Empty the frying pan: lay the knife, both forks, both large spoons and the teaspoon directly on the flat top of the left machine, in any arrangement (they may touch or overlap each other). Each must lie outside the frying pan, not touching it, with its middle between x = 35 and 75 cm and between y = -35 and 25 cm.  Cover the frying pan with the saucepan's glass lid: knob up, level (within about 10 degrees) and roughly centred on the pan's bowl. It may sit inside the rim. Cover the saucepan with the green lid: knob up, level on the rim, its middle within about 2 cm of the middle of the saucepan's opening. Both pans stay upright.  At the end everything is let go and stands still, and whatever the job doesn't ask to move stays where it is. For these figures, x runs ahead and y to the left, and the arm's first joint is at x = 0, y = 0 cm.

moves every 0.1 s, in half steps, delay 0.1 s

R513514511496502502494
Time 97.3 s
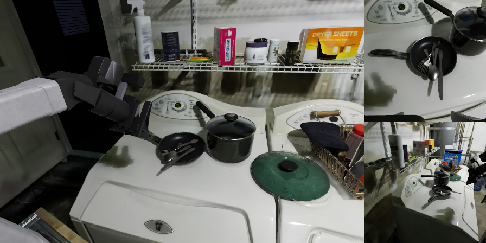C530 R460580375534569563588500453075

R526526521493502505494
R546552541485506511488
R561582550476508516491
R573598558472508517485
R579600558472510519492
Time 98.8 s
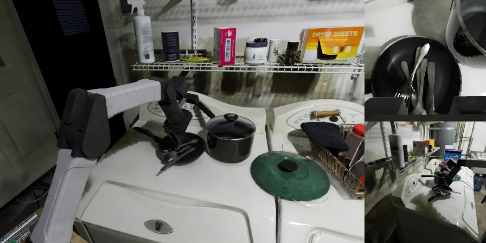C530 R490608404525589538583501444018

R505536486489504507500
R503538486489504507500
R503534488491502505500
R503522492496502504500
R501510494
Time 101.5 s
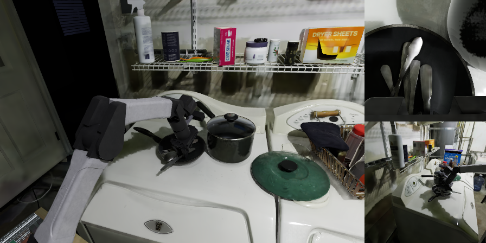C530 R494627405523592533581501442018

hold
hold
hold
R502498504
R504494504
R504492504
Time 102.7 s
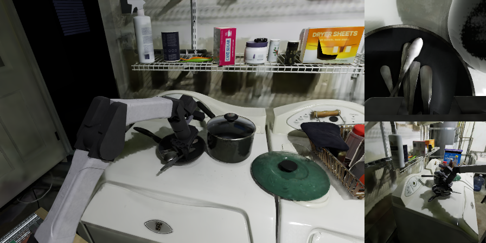C530 R494627405523592533582501442018

R500498500500500500482
R500500500500500500491
R500500500500500500491
R500500500500500500491
R500498500
hold
R502484502504500498491
R502470504506500497491
R500450502506500497491
R498432498507500495491
R493410489507500495491
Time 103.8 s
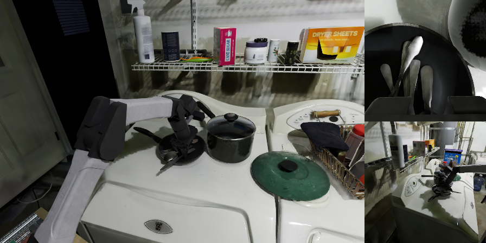C530 R494627404522592532582501442010

R486394480509500493491
R483386474513500491491
R481384472515500489491
R481414474511500493491
R484454478
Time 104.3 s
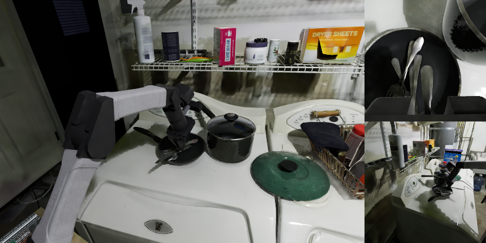C530 R492613401524591534582501442010

R488484483
R488492481
R489488485
R489486485
R493482489
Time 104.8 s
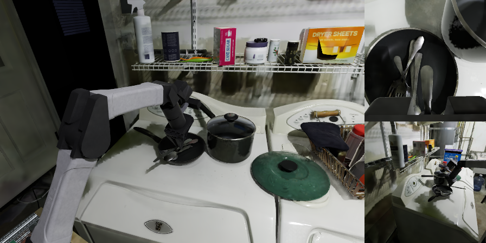C530 R490612400523591534582501442010

R496476496
R500480498
R500492500
hold
R500510500
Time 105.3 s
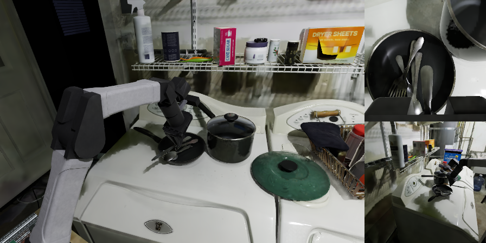C530 R490608399525590536582501442010

R500508500
R500506500
R500506500
R500506500
R500506502
R500506502
R500506502
R500506502
R500506500
R500506500
R500506500
R500506500
R500506500
R512506481500508498491
R526506460502514496491
R552502427507526493491
R574478407514536485491
R597464411518542480491
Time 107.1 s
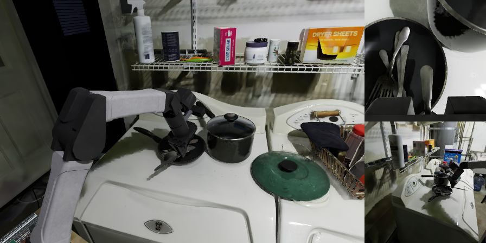C530 R495616391526591533577501437010

R612464425518544478491
R622488448514542479491
R621508460512540485491
R606544483507532489491
R595576499505526492491
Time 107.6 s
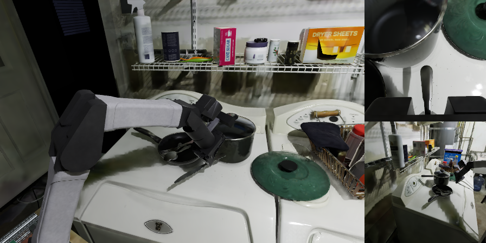C530 R519615378545583534559501419010

R561580510502518496491
R535566512502512496491
R523524510503508494491
R514502505503506494491
R508500501500506498514
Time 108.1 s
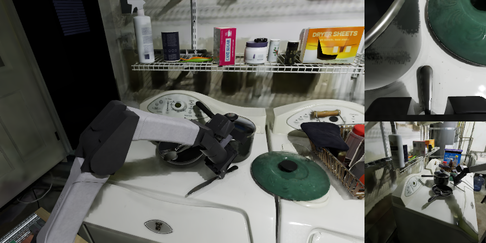C530 R528630379548582532553501415010

R508498499500506498513
R506490499498506498512
R506482499498506498500
R508482499500506498500
R512478503500506496500
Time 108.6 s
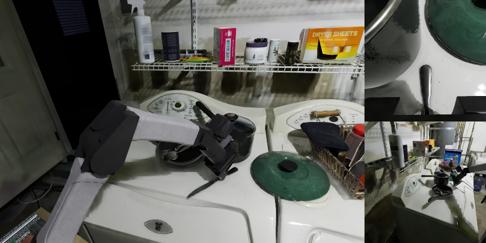C530 R527630378547582531553501415021

R514478505503506494500
R516476506503506494500
R516478506503506494500
R516478506503506494500
R514480505503506494500
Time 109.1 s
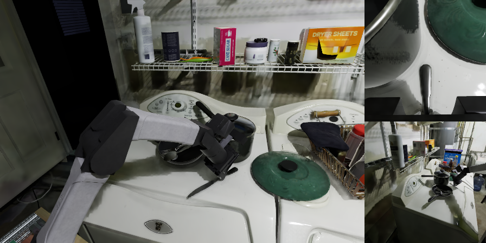C530 R528629378548582531553501415021

R508488503
R502494500
R502494502
R500494502
R500494502
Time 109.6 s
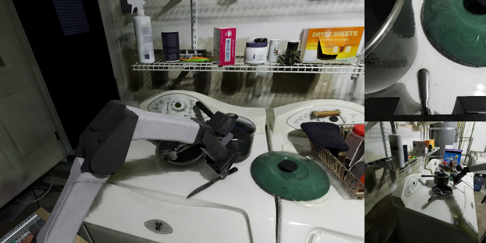C530 R529628378550581530551501414021

R500496502
R500496502
R500496502
R500496502
R500496502
R500496502
R500496502
R500496502
R500496502
R500496502
hold
R500496502
hold
R496474502
R492450501500498500500
R462428514498492502500
R438410532498486500500
R406418557498478502505
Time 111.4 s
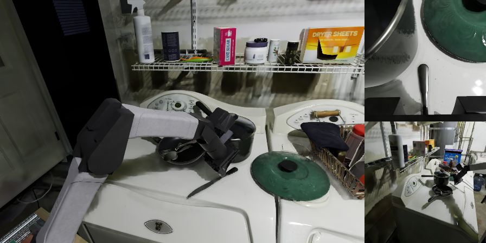C530 R525623377547584528551500414021

R386438573498472504505
R382466578493472507500
R384484577491472509500
R395492582491474509500
R405496587493476509500
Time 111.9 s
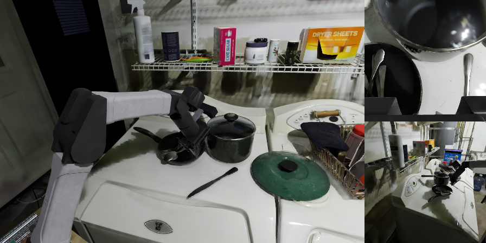C530 R502612392536587533568500427026

R428508577493480509500
R442534560489484511500
R463552528487492513500
R481554510489498511500
R492544501491500507500
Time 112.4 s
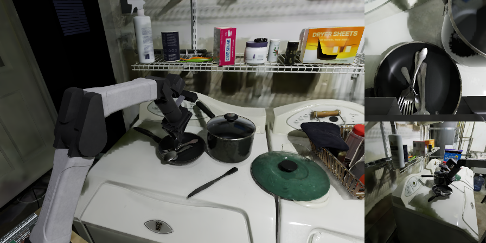C530 R489607406531588537577500436026

R494538501491500507500
R494538499491500507500
R494538499491500507500
R492536499493500505500
R494524499496500504500
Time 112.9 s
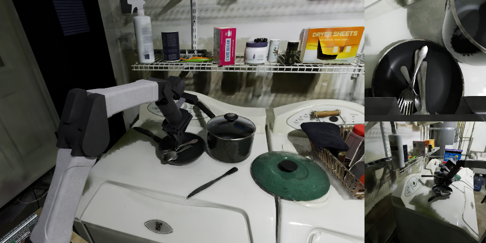C530 R489610406529589535576500436026

R494512499
R494508499
R496508498
R498508498
R498508496
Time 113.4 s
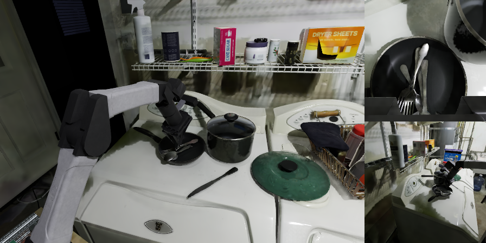C530 R488611406529589534576500436026

R498508498
R498506498
hold
hold
R505516511502500500500
R512530521504500498500
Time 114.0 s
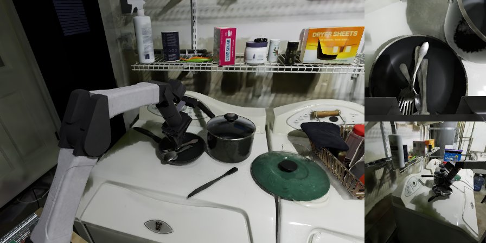C530 R488612406528590534576500436026

R512556525
R508576521
R501578508491500505500
R496566498489500507500
R498536496494500503500
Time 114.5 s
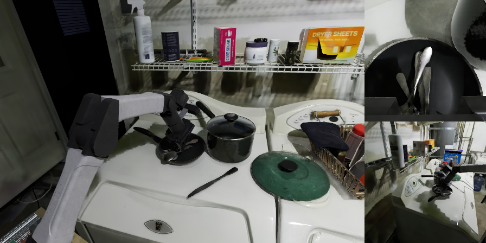C530 R490624410529589535577501436026

R500512500
hold
hold
hold
R500498502500500500474
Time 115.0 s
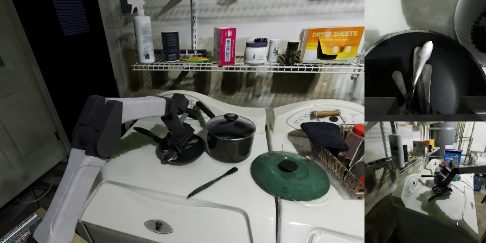C530 R490627410527590533577500436026

R500498502500500500474
R502498502502500500488
R502498500500500500493
R502498500500500500493
R502498500500500500493
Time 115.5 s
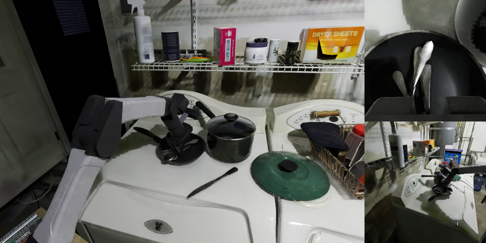C530 R490627410527590533577500436008

hold
R502496500
R502490498502500498493
R503482494
R503476492504500496493
R503468490506500497493
R503450490506500497493
R501428490506500497493
R499408490507500495493
R504384500511500493493
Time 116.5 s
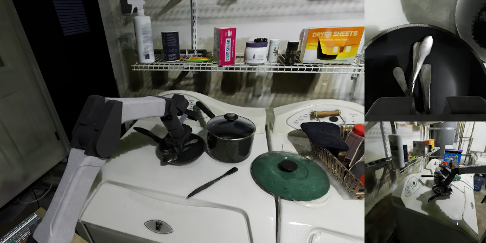C530 R489628408526592530577500436008

R511374509515500489493
R515372514519500488493
R511398509517500488493
R510418505515500489493
R510432503513500491493
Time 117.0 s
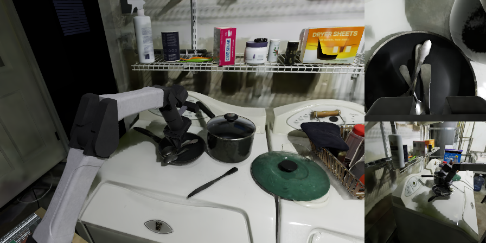C530 R488618408526592530577500436008

R510434503513500491493
R508434505513500491493
R508434505513500491493
R508440505511500493493
R506454503509500495493
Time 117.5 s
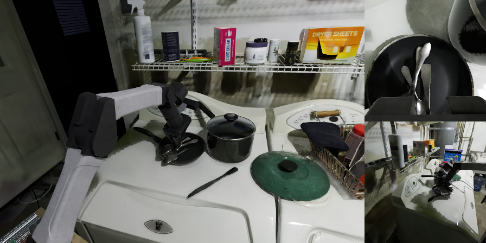C530 R489614408527590533577500436008

R504478500
hold
R502512498
R502514498
R502514498
R502514498
R502512498
R502514498
R500512500
